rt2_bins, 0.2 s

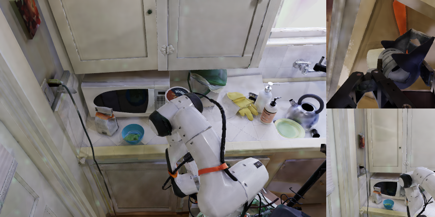R 170 -207 -241, -27 -22 -94, 91 -37 -18, 58. Camera -80 400 1077, 48 -49 -73, -71 -70 0

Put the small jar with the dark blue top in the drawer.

0 129 129 122 128 127 127 202
